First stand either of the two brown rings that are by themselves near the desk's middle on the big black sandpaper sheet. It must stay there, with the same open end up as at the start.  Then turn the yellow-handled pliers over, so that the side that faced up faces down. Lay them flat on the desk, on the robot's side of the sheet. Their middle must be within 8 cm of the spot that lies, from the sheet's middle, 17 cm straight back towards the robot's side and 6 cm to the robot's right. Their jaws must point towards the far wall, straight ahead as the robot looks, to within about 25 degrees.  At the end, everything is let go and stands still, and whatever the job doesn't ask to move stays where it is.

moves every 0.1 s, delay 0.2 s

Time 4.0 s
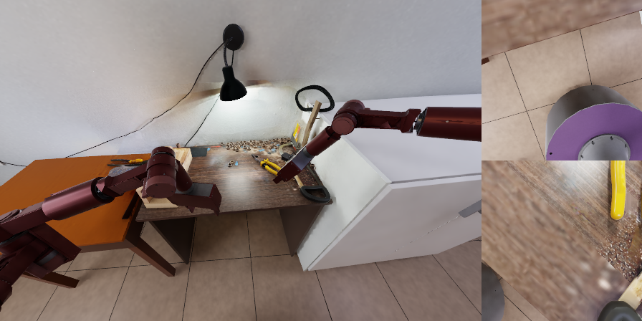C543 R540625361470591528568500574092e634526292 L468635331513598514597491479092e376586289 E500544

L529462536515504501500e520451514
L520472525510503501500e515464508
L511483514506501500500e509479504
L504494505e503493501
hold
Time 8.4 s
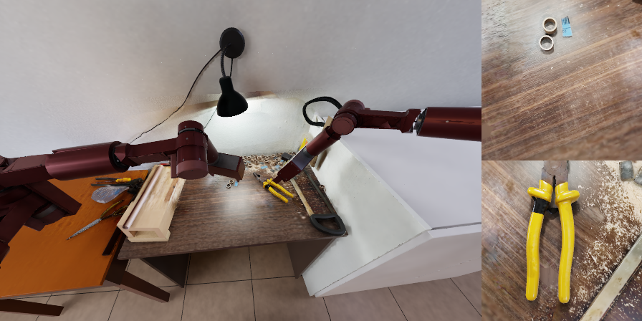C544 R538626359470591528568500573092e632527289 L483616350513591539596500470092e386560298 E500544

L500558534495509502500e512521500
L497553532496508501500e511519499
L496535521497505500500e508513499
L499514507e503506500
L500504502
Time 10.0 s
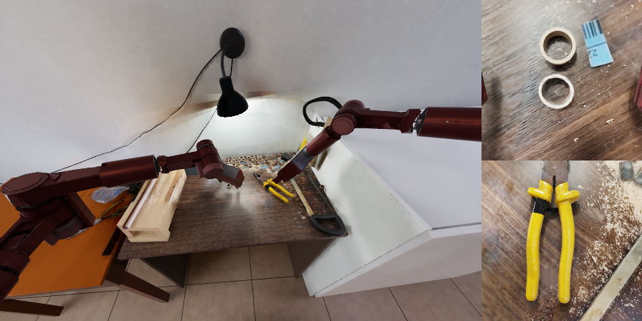C544 R538626359470591528568500573092e632527289 L483648365515594531590500456076e393571298 E500544

L500506500500500500491
L500502500500500500491
L500501500500500500491
L500501500500500500491
L500500500500500500491
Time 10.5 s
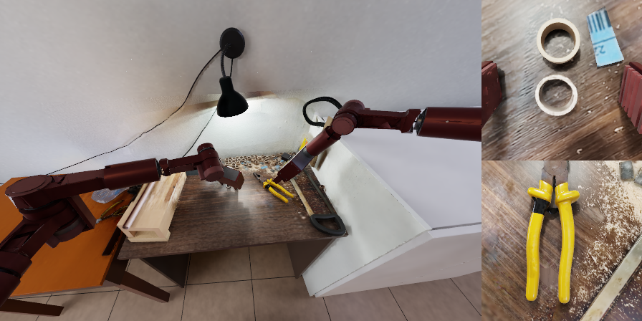C544 R538626359470591528568500573092e632527289 L483651365515594531590500457061e393573297 E500544

L500500500500500500491
L500501500500500500491
L500501500500500500491
L500500499500500500491
L500500500500500500491
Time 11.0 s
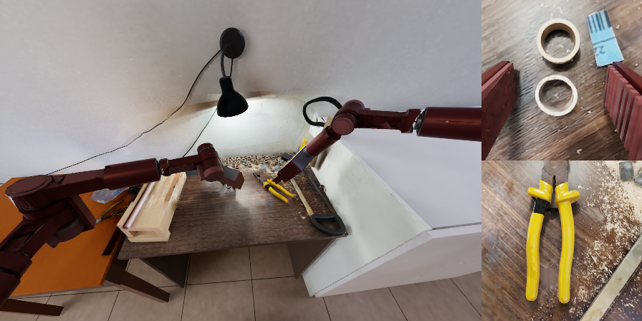C544 R538626359470591528568500573092e632527289 L483651365515594531590500457045e393573297 E500544

L500501500500500500491
L500501499500500500491
L500501500500500500491
L500501500500500500491
L500500500500500500491
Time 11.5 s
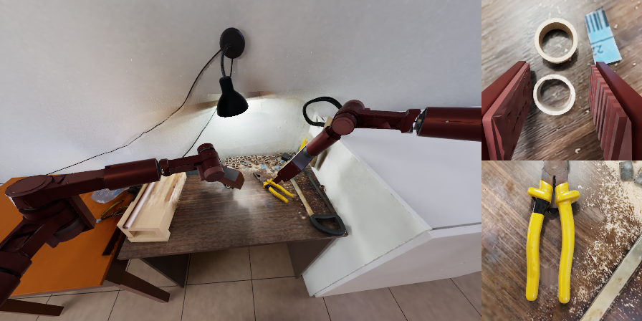C544 R538626359470591528568500573092e632527289 L483651365515594531590500457027e393573297 E500544

L500501500500500500491
L500501500500500500491
L500500500500500500495
L500501500500500500495
L500495500500500500495
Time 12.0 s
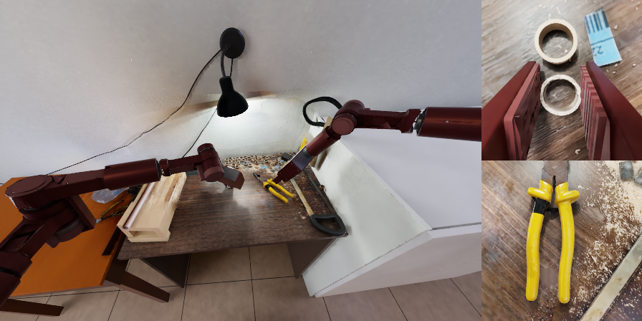C544 R538626359470591528568500573092e632527289 L483651365515594531590500457019e393573297 E500544

L500488499500500500506
L500488500
L500488500
L500487500
L500489500
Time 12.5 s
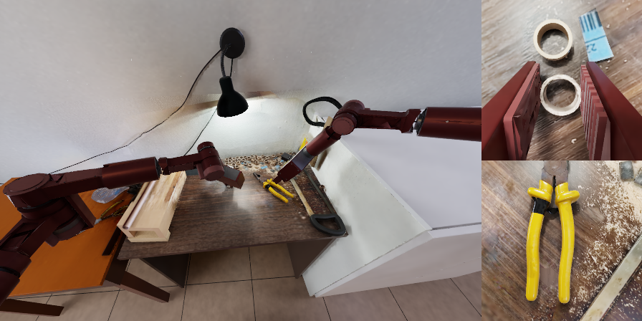C544 R538626359470591528568500573092e632527289 L484648364514594531590500456019e393571298 E500544

L500495500
hold
hold
hold
L493498508e497503499
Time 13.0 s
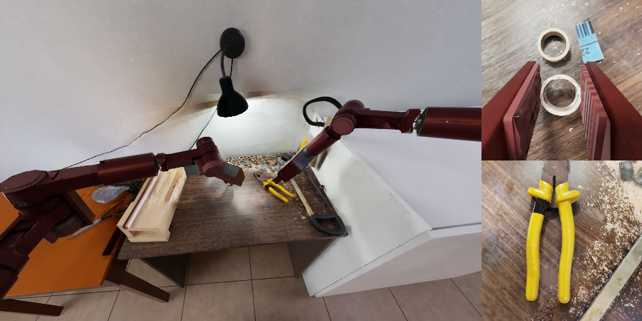C544 R538626359470591528568500573092e632527289 L484644364515594531590500456019e392570298 E500544

L472495527e487509497
L443494545501499499500e476516493
L419497553500497499500e468521489
L409504546499497500500e469521488
L416508533499497500500e473518488
L443508518e483512491
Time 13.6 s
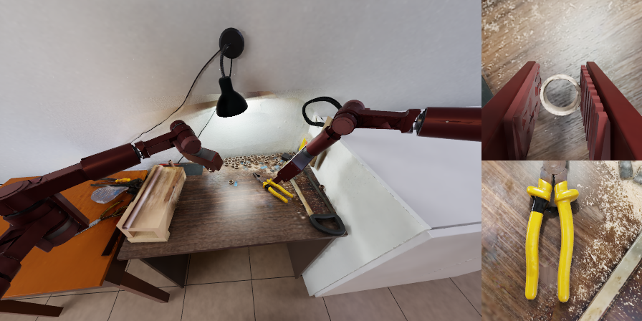C544 R538626359470591528568500573092e632527289 L457641384515594532590500457019e383575295 E500544

L477505506e494505497
L497502500
hold
hold
hold
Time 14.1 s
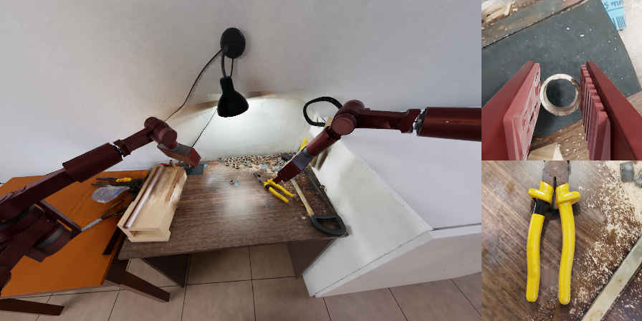C544 R538626359470591528568500573092e632527289 L436643391513594531591501459019e376580291 E500544

hold
L501506501
L503510501
L504511501
L504511501
L502509501
L501507500
L501507500
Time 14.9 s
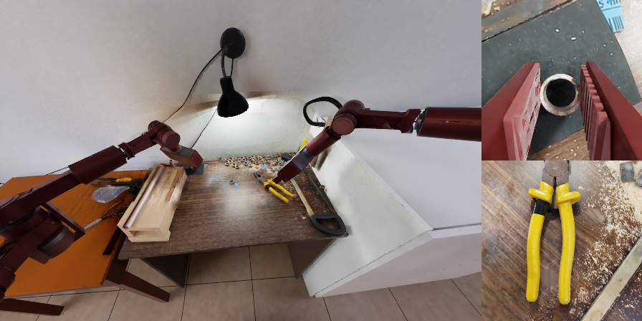C544 R538626359470591528568500573092e632527289 L438647391515594531591499459019e377581291 E500544

L500507500
L500504499499500500528
L500502499499500500528
L500501500500500500509
hold
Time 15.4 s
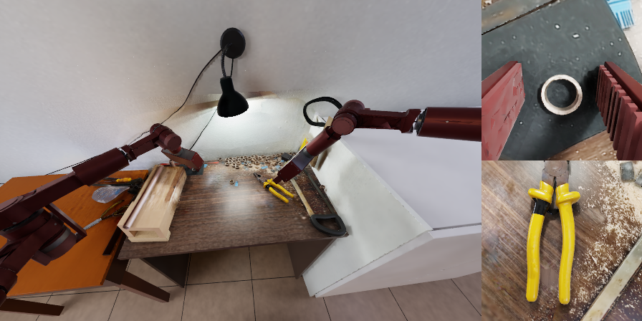C544 R538626359470591528568500573092e632527289 L438649392514594531591499459042e378583291 E500544

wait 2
L501494500
L501488499
L500488499
L500489499
L501488498
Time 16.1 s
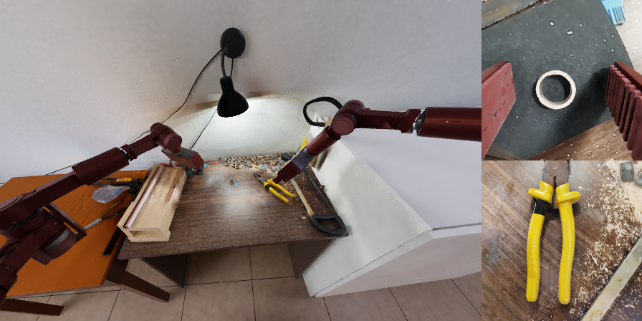C544 R538626359470591528568500573092e632527289 L439648391514594530591500459046e378582292 E500544

L501488498
L501489497500500500511
L501488496500500500511
L501489497
L501489497500500500507
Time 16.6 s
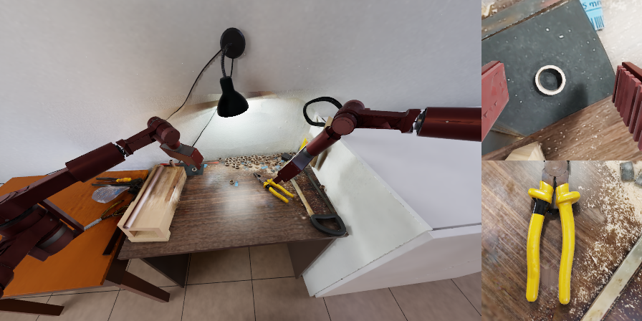C544 R538626359470591528568500573092e632527289 L440642389514594530591500459056e377579292 E500544

L502488496500500500507
L502490497
L501495499
hold
hold
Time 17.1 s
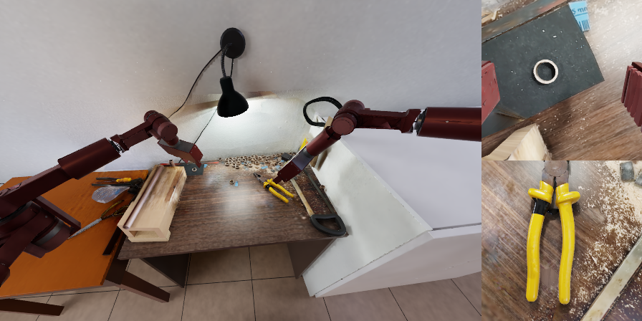C544 R538626359470591528568500573092e632527290 L440636387514594530591500458064e376577292 E500544

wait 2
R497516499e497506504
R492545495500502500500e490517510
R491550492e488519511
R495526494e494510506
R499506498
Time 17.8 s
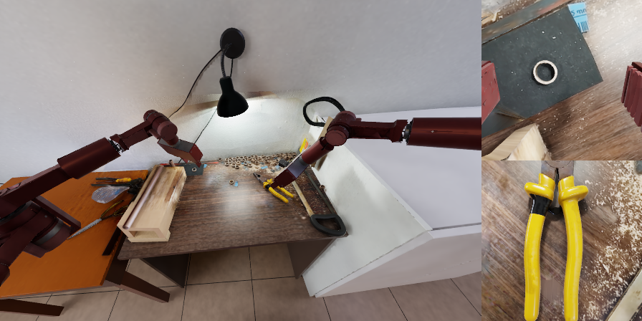C544 R536636358470591529569500572092e630530291 L440636387514594530591500458064e376577292 E500544

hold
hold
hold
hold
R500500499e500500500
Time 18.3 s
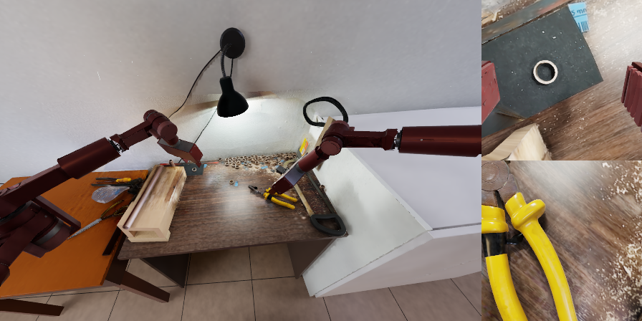C544 R535641357470591528569500572092e629532293 L440636387514594530591500458064e376577292 E500544

R501501496499496498500e500501500
R502502492498490496500e501503501
R503503488498486495500e501504500
R503503486497485496500e502504500
R502501485496484496500e501504500
R502500486497485497500e501504500
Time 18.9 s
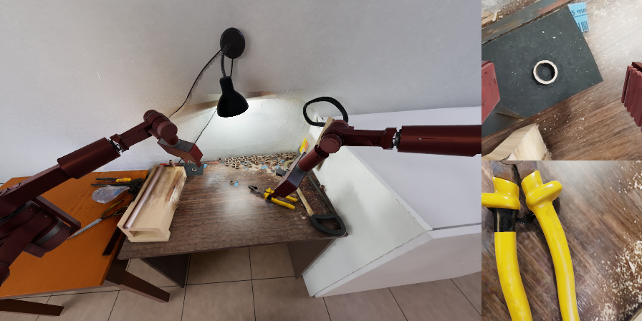C544 R535641353472593523558498581092e628533293 L440636387514594530591500458064e376577292 E500544

R501500489498488498500e502503500
R500500493498493499500e500502500
R500500497e500501500
hold
hold
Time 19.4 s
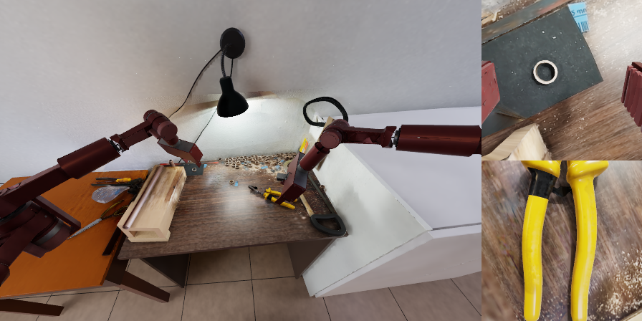C544 R536641347472595511537500593092e629535293 L440636387514594530591500458064e376577292 E500544

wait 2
R500506499500501500500
R500512499
R499513500500502500493
R499513499500502500493
R500512499
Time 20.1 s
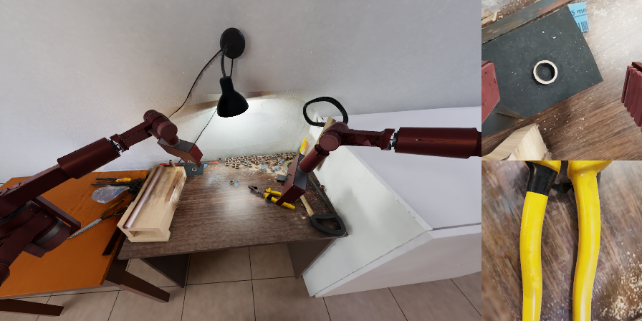C544 R537644347472595511538500592091e629536293 L440636387514594530591500458064e376577292 E500544

R500511499
R500510499
R500510500
R500506500500500500460
R500502500500500500460
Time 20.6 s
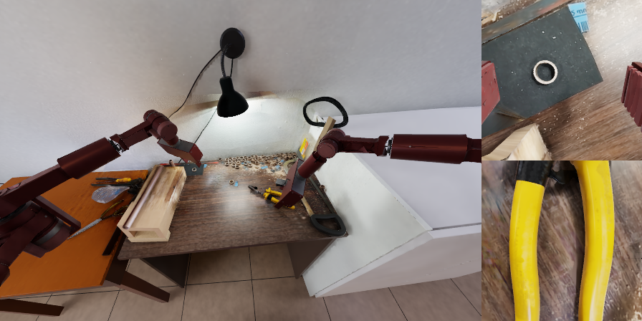C544 R537649347472595512539500592087e628539294 L440636387514594530591500458064e376577292 E500544

R500501500500500500460
R500500500500500500460
R500500500500500500460
R500501500500500500460
R500496500 L501495498500500497500
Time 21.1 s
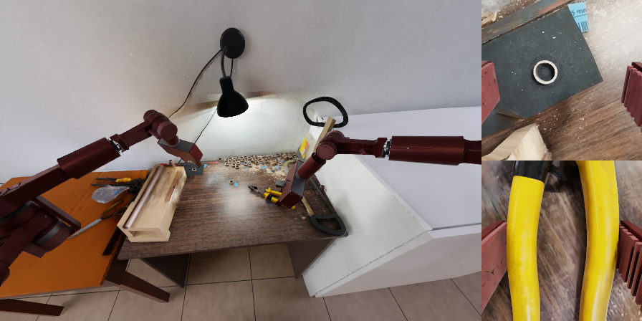C544 R537650347472595511539500592053e628539294 L440636387514594530591500458064e375577292 E500544

R500491500 L502490496500500494500
R501491500 L501490497500500494500
R500490500 L501489497500500494500
R499489500 L502488496500500494500
R499490500 L501489496500500494500
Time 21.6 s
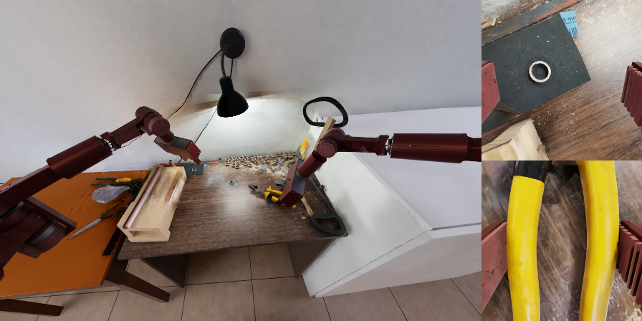C544 R537648346473596511539500592053e628538294 L441631387520593531591494459064e373577291 E500544

R500491500 L501489496500500494500
R500490500 L502489496499500494500
R500491500 L502490497500500494500
R500495500 L501495498500500497500
hold
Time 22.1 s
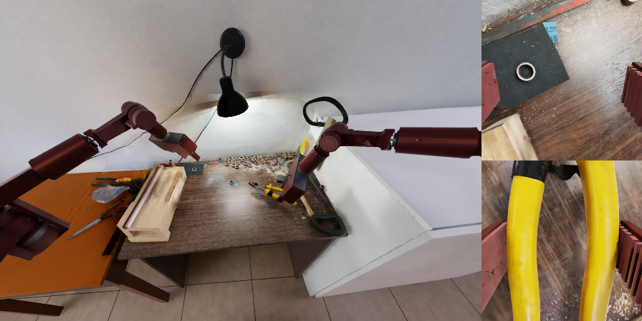C544 R537643346473596511539500592053e629535293 L442624385532590531589483459064e368577289 E500544

hold
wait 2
R498500501500501501490e499500500
R492500502501503503490e499500501
R486499502501505505490e498500501
R480498503501508507490e497499501
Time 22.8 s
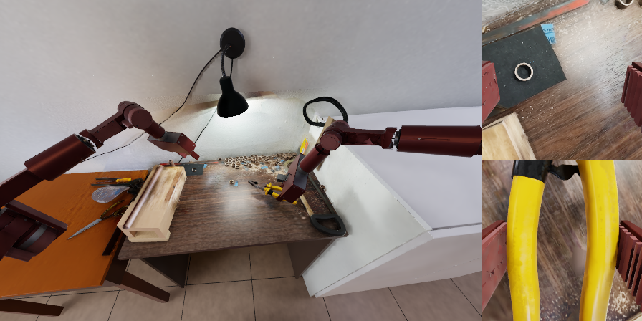C544 R536642347472595512540500592053e629534293 L442623384533589531589481459064e366578288 E500544

R474496503502510510490e497499501
R468494502502511513490e497498501
R464492501500512515490e496498501
R462488500499513518490e496498502
R460484497498514520490e496498501
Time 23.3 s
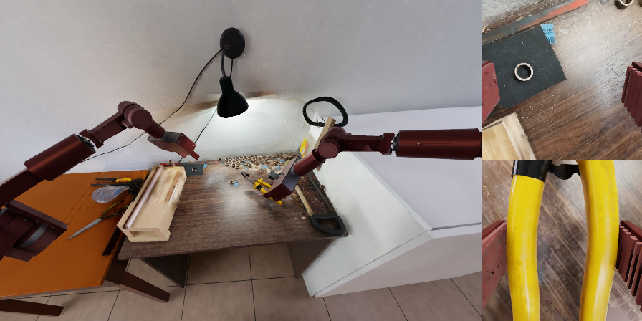C544 R523639348457588521556508582053e628534293 L442623384533589531589481459064e366578288 E500544

R459481494496514521490e495498502
R458477492494513523490e494498502
R460474488492512525490e495498502
R463471485491512525490e495497501
R466469483489511526490e495497502
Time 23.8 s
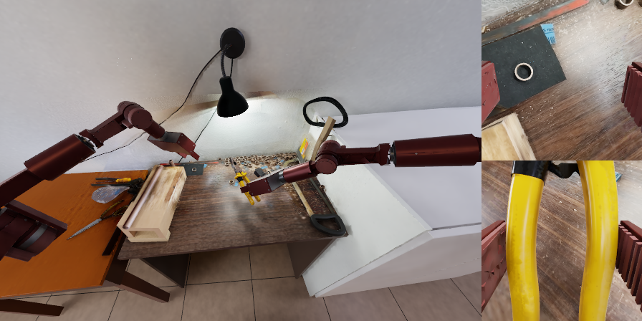C544 R500629346432567530567540563053e625532294 L442623384533589531589481459064e366578288 E500544

R470466481489507526490e494497502
R476466480486507525490e498501501
R479464479486505524490e497500501
R484465479485504524490e496498501
R489466480487503522490e495498501
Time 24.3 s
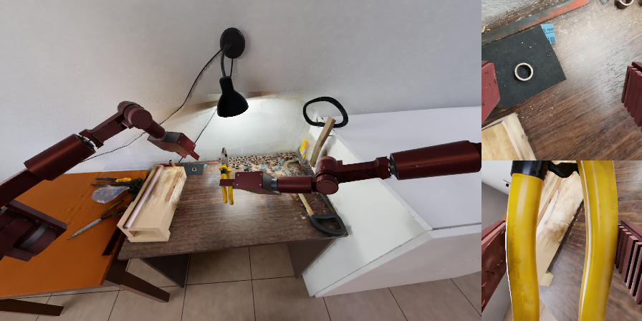C544 R483610336412535532546581536053e622531295 L442623384533589531589481459064e366578288 E500544

R492470481487501519490e496498501
R495473483488500517490e496498501
R497476485490500515490e497499501
R499481488491500512490e497499501
R500487492494500508490e498499500
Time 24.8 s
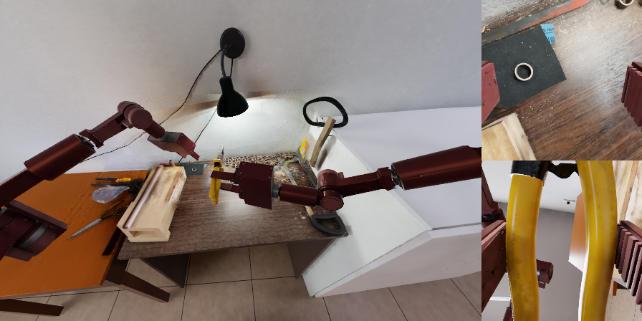C544 R478594327405510531514598512053e621529295 L442623384533589531589481459064e366578288 E500544

R500493496497500505490e499500500
R500497498e500500500
hold
hold
hold
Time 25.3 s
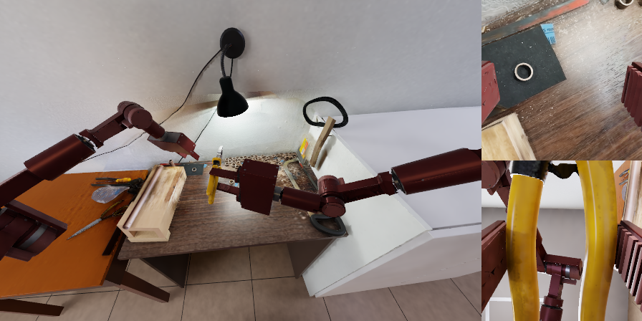C544 R478588323405500530500600502053e620529295 L442623384533589531589481459064e366578288 E500544

hold
L507503495499500496500e498506497
L525507482497500487500e493520490
L544509464494499476500e487537480
L553503449491498467500e482550469
L551487440489496461500e480557457
L538470438487493457500e478559446
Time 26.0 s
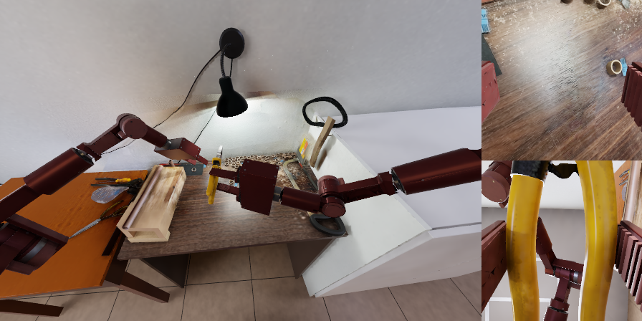C544 R478588323405500530500600502053e620529295 L457624373556579526581456461064e363589281 E500544

L520453442486491457500e477553439
L500445448486490459500e479545435
L483445455487490464500e481537434
L475450466489491471500e484525442
L477461474492493479500e488516455
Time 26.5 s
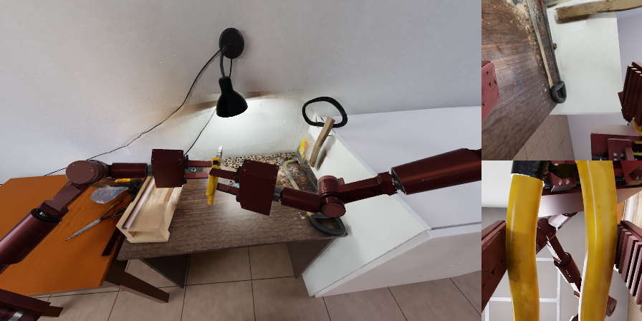C544 R478588323405500530500600502053e620529296 L469601344594523527527405487064e352615254 E500544

L483479486495495488500e493508471
L493494495498498495500e497503489
hold
hold
hold
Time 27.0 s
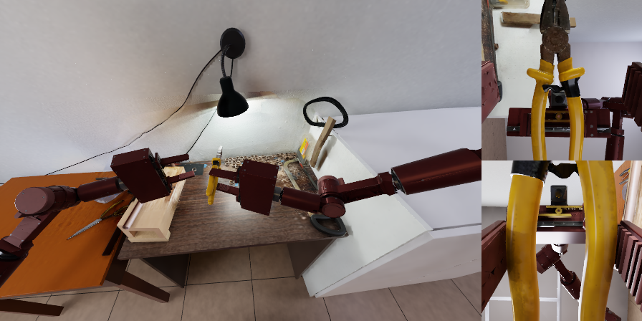C544 R478588323405500530500600502053e620529296 L461586334594499534500400498064e348622237 E500544

hold
L521503513e512501518
L563505534e535500550
L573502534e540497555
L538498515e521497528
L510497502
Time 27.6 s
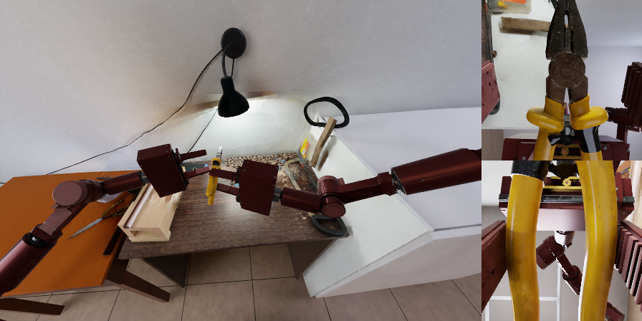C544 R478588323405500530500600502053e620529295 L476589343594499535499400500064e354623245 E500544

hold
hold
hold
hold
L499500500500500500482
L498499500500500500482
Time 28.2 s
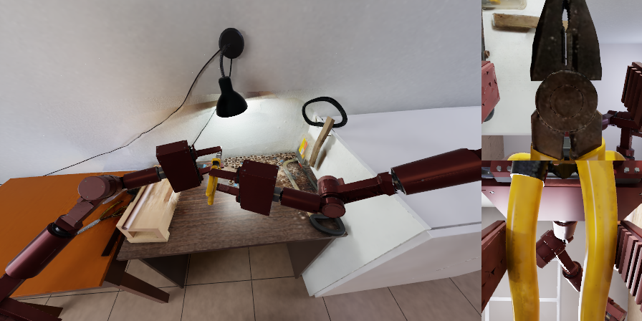C544 R478588322405500530500600502053e619529296 L482589345594499534500400499064e359622252 E500544

L498498500500500500494
L499498500
L499499500500500500460
L499500500500500500460
L499500500500500500470
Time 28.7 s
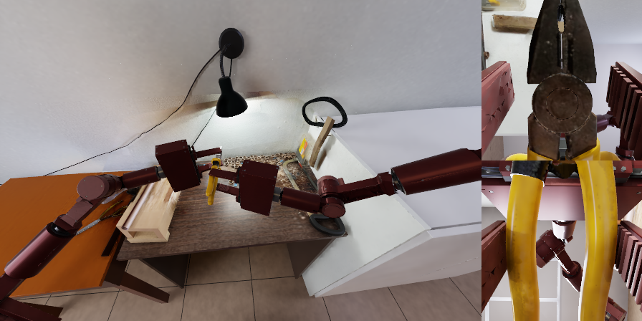C544 R478588322405500530500600502053e619529296 L482588346594499534500400499039e359622252 E500544

L500500500500500500470
L500500500500500500470
hold
hold
R500501500500500500540
R500501500500500500540
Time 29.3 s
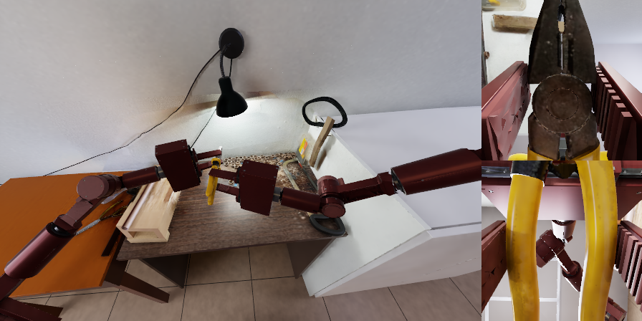C544 R478588322405500530500600502053e619529296 L482588346594499534500400499030e359622252 E500544

R500500500500500500528
hold
hold
hold
hold
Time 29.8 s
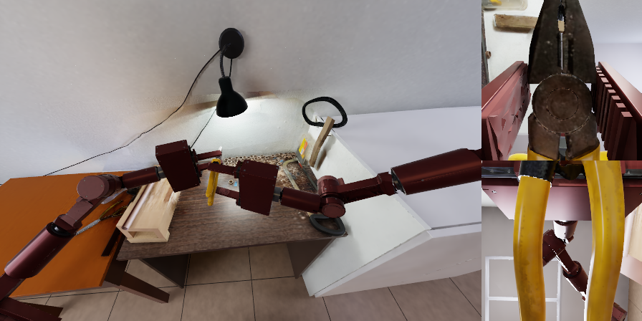C544 R478588322405499530500600502092e619529296 L482589346594500534500400499030e359622252 E500544

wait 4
R520490494e518486490
R555469479e551464467
R559464475e556463459
R531480488e530482476
R507495500
hold
hold
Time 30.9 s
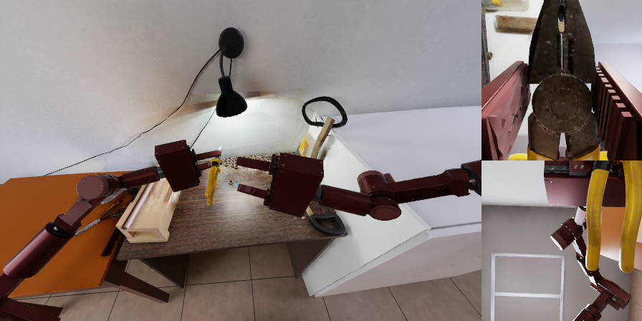C544 R498577315405499530499600503092e639519284 L483590345594500535501400499030e361623252 E500544

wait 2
L503504499500501502490e500498503
L513517495499504508490e504495510
L524533491499508515490e509492519
L530548489499510522490e513487526
L528561489499510528490e516483532
L518570492499510533490e519478535
